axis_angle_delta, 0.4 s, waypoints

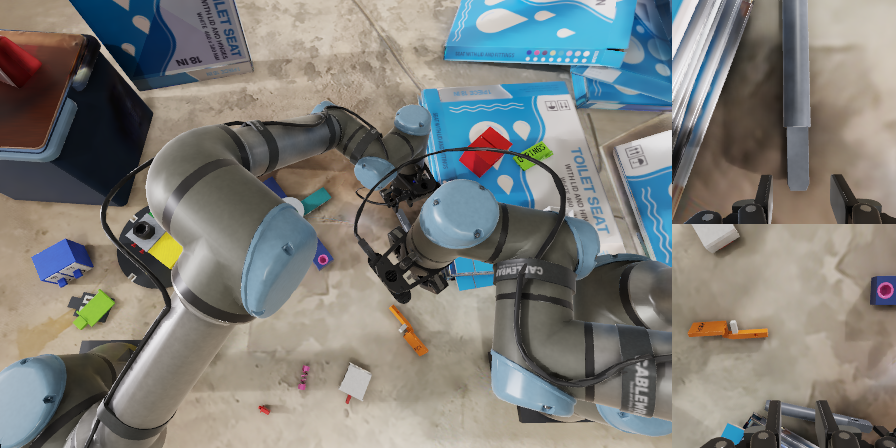R 208 -143 291, 0 0 -100, 81 59 0, 26. L 436 -195 62, -24 -10 -96, -39 92 0, 42. Camera 75 7 945, 33 -1 -94, -1 -100 1

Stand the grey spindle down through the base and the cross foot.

right position: 0.0 0.0 0.0; rotation: -0.17 -0.99 0.01 0.1; gripper: 2.5
left position: -1.2 -0.5 -4.5; rotation: 0.61 0.37 -0.71 0.1; gripper: 4.2
